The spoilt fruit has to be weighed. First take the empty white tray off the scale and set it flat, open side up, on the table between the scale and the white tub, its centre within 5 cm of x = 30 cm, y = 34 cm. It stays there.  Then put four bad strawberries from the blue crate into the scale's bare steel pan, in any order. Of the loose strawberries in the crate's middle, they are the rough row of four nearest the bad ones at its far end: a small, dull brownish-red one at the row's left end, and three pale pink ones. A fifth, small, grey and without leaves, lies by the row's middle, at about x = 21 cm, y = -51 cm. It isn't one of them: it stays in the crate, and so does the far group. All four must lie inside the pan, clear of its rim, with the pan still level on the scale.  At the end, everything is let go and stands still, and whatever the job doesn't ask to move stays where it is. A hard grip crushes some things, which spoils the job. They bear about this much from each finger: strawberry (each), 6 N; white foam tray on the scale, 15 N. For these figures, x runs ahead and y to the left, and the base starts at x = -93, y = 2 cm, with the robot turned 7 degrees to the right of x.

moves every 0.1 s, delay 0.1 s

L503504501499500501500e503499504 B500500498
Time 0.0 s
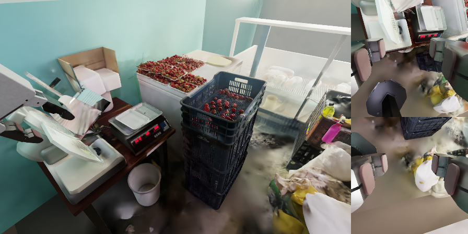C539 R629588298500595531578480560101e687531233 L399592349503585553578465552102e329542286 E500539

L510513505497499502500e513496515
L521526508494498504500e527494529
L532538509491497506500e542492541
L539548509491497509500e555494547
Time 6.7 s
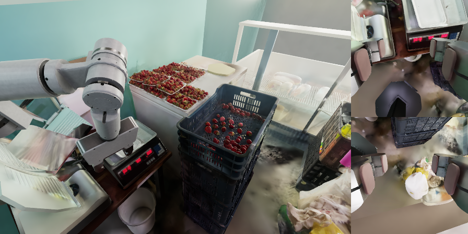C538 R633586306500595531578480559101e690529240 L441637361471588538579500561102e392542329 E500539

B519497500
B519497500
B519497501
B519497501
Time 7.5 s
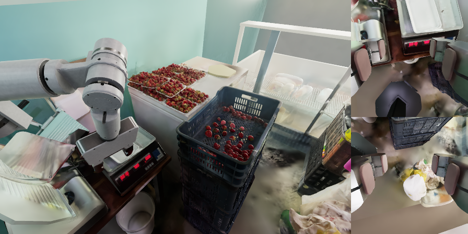C538 R629584303500595531578480559101e686526237 L437635357471588538579500561102e388540326 E500539

B520497500
B520497500
B519497500
B519497500
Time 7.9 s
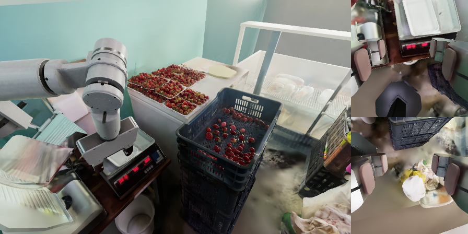C538 R630585300500595531578480559101e687527234 L438636356472588538579500561102e389541325 E500539

B519498501
B519498500
B519498500
B519497501
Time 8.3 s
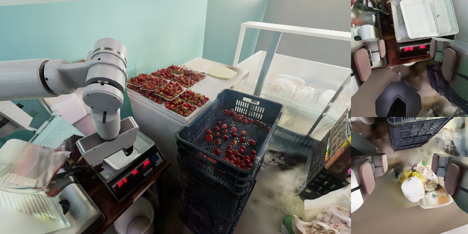C538 R630585303500595531578480559101e687528237 L438636358471588538579500561102e389542326 E500539

B519497501
B519497500
B520497500
B520498500
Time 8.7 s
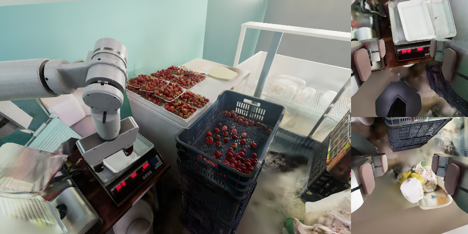C539 R630586301500595531578480559101e687528235 L439637356472588538579500561102e389542325 E500539

B520498501
B519498501
B519497500
B519497500
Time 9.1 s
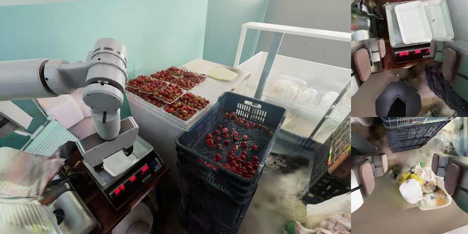C538 R632586303500595531578480560101e689529237 L439637356471588537579500562102e390543324 E500539

B519497501
B519497500
B519498500
B519498501
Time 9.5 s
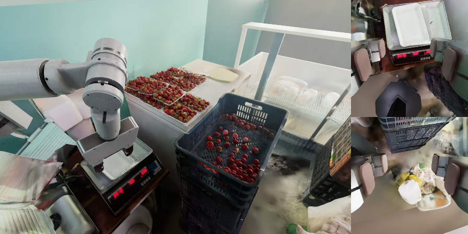C538 R630586301500595531578480559101e687528236 L438637356471588538579500561102e389542324 E500539

B520498501
B520497500
B520497500
B519497500
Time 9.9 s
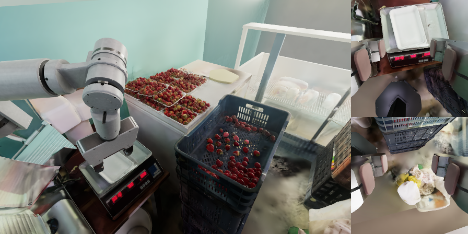C539 R628590298501595531580480557101e683533230 L437641358472588538581500559102e387547328 E500539

B519497501
B519497501
B519498500
B519498500
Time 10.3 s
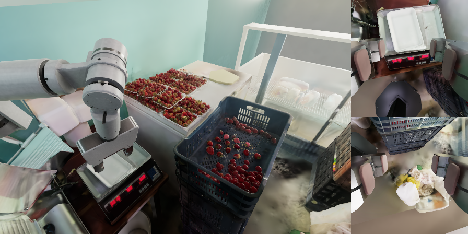C538 R631584301500595531579480559101e688527235 L440635358472588538580500561102e390541327 E500539

B519498501
B519497500
B519497500
B519497501
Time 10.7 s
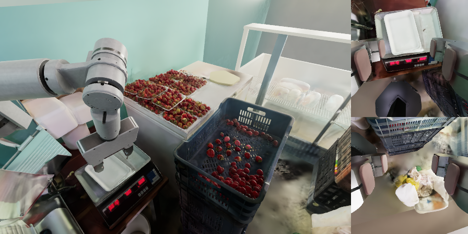C538 R629585301500595531578480559101e686527235 L437636356471588538579500561102e387541325 E500539

B519497501
B520498500
B520498500
B520498501
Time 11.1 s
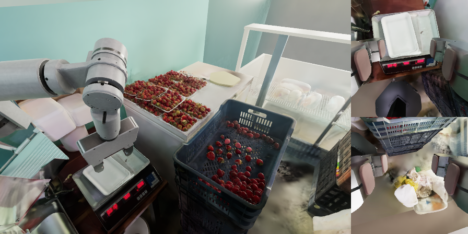C538 R628585301500595531578480559101e685527235 L436636356471588538579500561102e387541325 E500539

B519497500
B519497500
B519497501
B519497501
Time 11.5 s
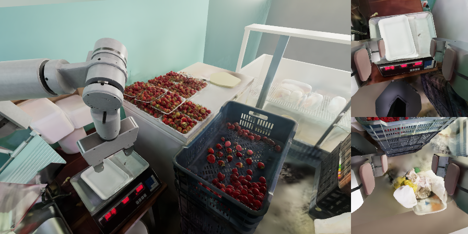C539 R629585301500595531578480559101e687528235 L438636355471588538579500561102e388541324 E500539

B519498500
B519498500
B519498501
B520497500
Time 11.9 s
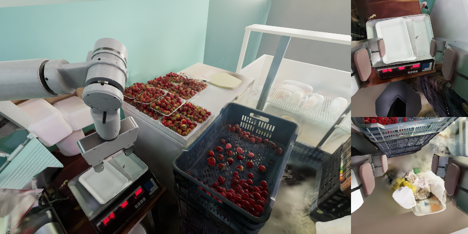C539 R629586302500595531578480559101e687529237 L437637357471588538579500561102e388543325 E500539

B520497500
B520497501
B519497501
B519498500
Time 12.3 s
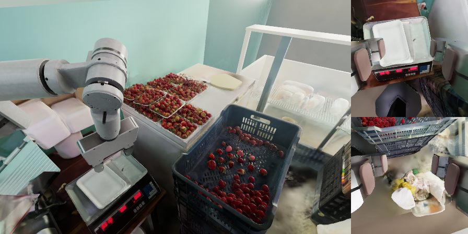C538 R630590304500595531578480560101e687533239 L437642358471588538579500562102e388547326 E500539

B519498500
B519498500
B514498500
B509498500
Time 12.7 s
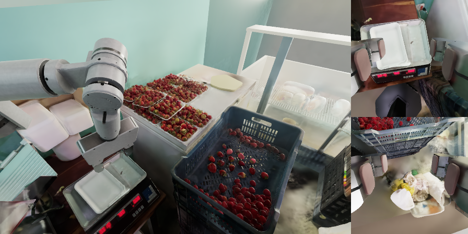C538 R630586300500595531578480559101e687528233 L438637354471588538579500561102e388542322 E500539

B505498500
hold
hold
hold
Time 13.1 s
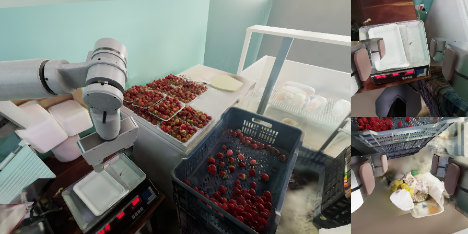C539 R630588299500595531578480559101e687530233 L438639354471588538579500561102e389545322 E500539

hold
L498505501498499500500e499503500
L496518503493498501500e499510502
L491535507488495502500e502519504
L484548511486493502500e502527504
L478556512484492502500e502531504
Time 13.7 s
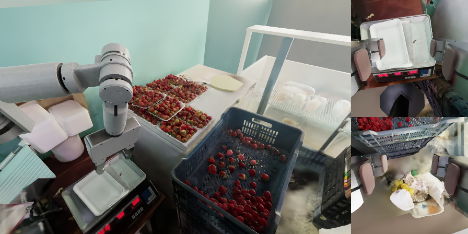C539 R630588299500595531578480559101e687530233 L435651357467592523575511565102e389551323 E500539

L473558512485492502500e503532503
L470553510487492502500e503530502
L472543507490494502500e503524501
L481527504495496502500e502515500
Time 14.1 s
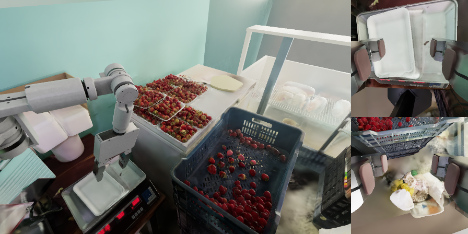C539 R630588299500595531578480559101e687530233 L423673362463593501568526569102e390562324 E500539

L492511501e501506500
L499503500
hold
hold
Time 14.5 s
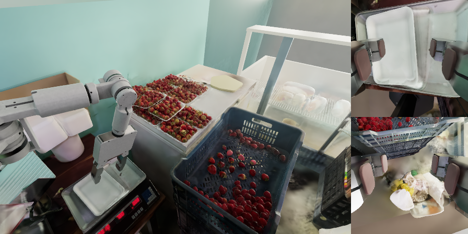C539 R630588299500595531578480559101e687530233 L421676362462593499567528569102e391565324 E500539

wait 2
L501506501499500499493
L503511502499501499493
L502513500500500500487
L500512499500500500487
L500513500500500500487
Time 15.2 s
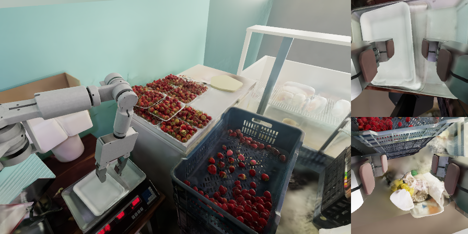C539 R630588299500595531578480559101e687530233 L422680362463593499567527569082e391567324 E500539

L500513500500500500487
L499513499
L500513499500500500487
L500512500500500500487
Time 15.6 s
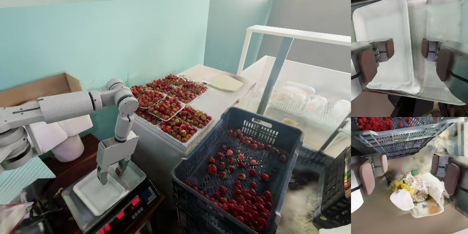C539 R630588299500595531578480559101e687530233 L422685362463593499567527569045e391570324 E500539

L500510500500500500487
L500508499500500500487
L500507499
L499505500499500500487
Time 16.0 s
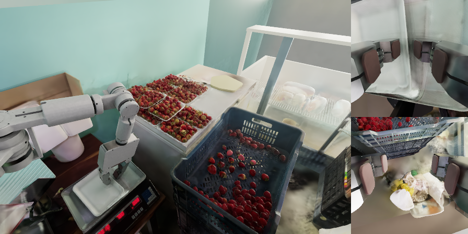C539 R630588299500595531578480559101e687530233 L422688363464593500567527569038e392571324 E500539

L499505499499500500487
L499504499500500500496
L500501500500500500491
hold
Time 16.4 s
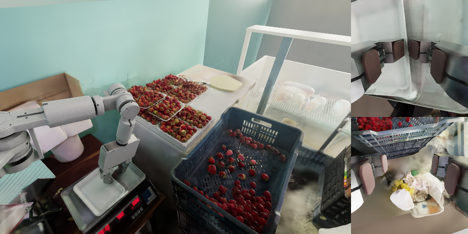C539 R630588299500595531578480559101e687530233 L422690362463593499568527568008e392572324 E500539

L500500500500500500506
L500497500
L500495500
L500490500
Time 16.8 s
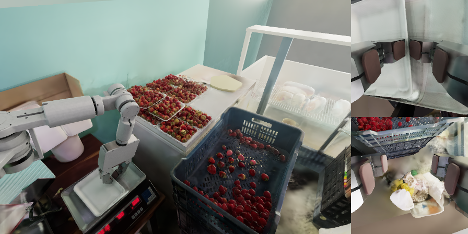C539 R630588299500595531578480559101e687530233 L422689362463593499568528568016e392571324 E500539

L500487500
L500486501
L500485501
L500489500
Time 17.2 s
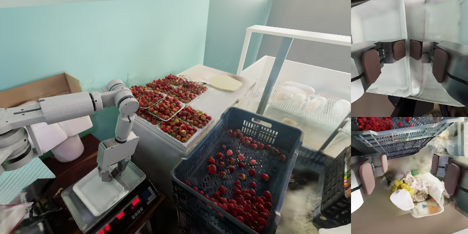C539 R630588299500595531578480559101e687530233 L422684362463593499568527568015e392569324 E500539

L501489500
L501487501
L500489501
L500495500
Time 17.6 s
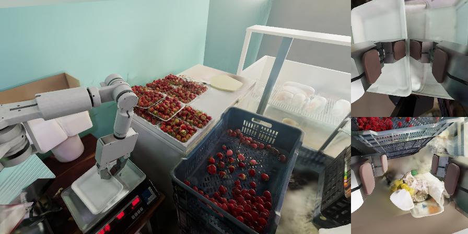C539 R630588299500595531578480559101e687530233 L422679362463593499568527568015e391567324 E500539

hold
hold
hold
L499500504e502500500
L495501514e503500500
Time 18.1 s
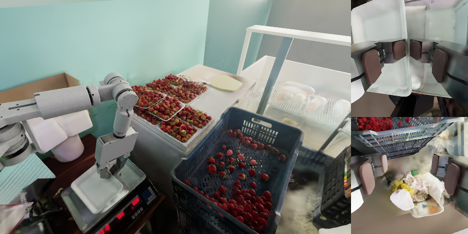C539 R630588299500595531578480559101e687530233 L422679363463593499568527568015e392566324 E500539

L490501526e505500500
L484500537500501499500e507500501
L477499546500502499500e507500501
L468496551500502500500e509500501
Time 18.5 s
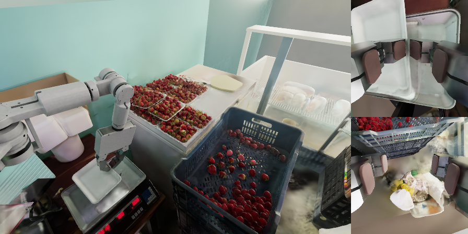C539 R630588299500595531578480559101e687530233 L415679377465594499570527567015e394566324 E500539

L461493553501502500500e510500501
L456490551502502500500e508500500
L453488546503502501500e507500500
L453486539503502502500e507500500
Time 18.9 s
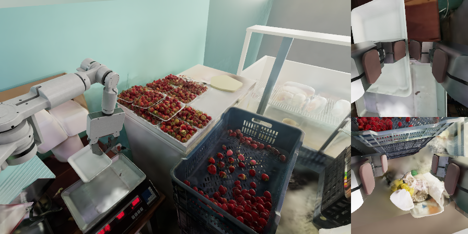C539 R630588299500595531578480559101e687530233 L398675399464593503572526564015e398566325 E500539

L457486531502502502500e508500500
L466488522e506500500
L479492512502500501500e503500500
L488495506e497502500
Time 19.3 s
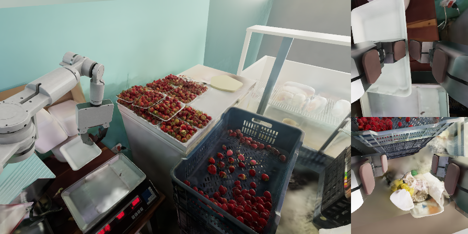C539 R630588299500595531578480559101e687530233 L382669410460592507573527563015e400566325 E500539

L507502501
L502501499
hold
Le505499500
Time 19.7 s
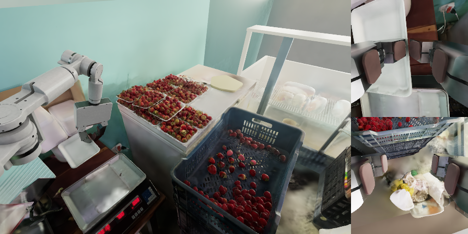C539 R630588299500595531578480559101e687530233 L384669410462592507574525563015e399566325 E500539

Le506499500
Le505499500
Le505498500
Le505498500
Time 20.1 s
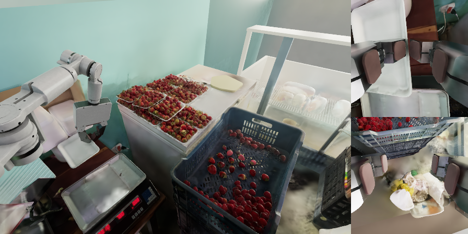C539 R630588299500595531578480559101e687530233 L384669410463592507574525563015e399566325 E500539

Le505498500
Le505498500
Le505498500
L498511503501500501500e506507500
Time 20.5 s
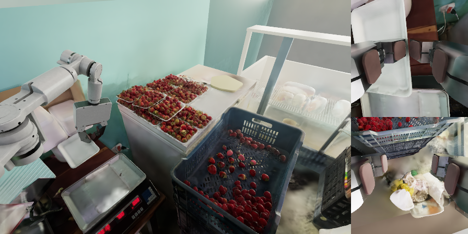C539 R630588299500595531578480559101e687530233 L383669410462592507573525563015e399568324 E500539

L495539508503500504500e503521499
L498573507505501505500e498535497
L494592500506502506500e489544494
L502591489504503502500e488542492
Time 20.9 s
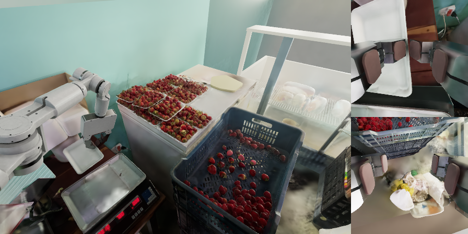C539 R630588299500595531578480559101e687530233 L383695413457589515573524564015e399577323 E500539

L504564486501503501500e492529494
L502528491e498512497
L499505498
hold
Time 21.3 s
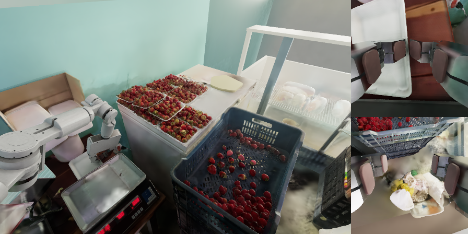C539 R630588299500595531578480559101e687530233 L384711409457589516574525563015e397586322 E500539

hold
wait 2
L500504501501499500500
L500508501
L500509500
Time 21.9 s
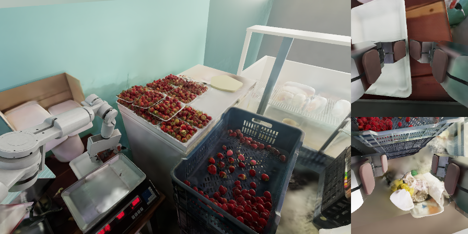C539 R630588299500595531578480559101e687530233 L383712410457589517573524564015e397587321 E500539

L500508500
L500506500500500499507
L500505500500500499507
L500502500500500500513
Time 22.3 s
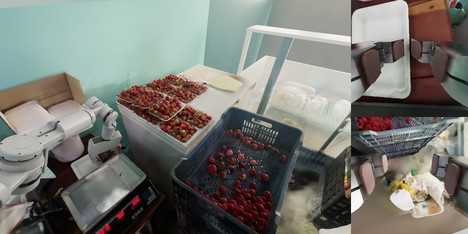C539 R630588299500595531578480559101e687530233 L384715410457589517574523564021e399589321 E500539

L500499500500500500513
L500495500500500500520
L500493500500500500515
L500490501500500500527
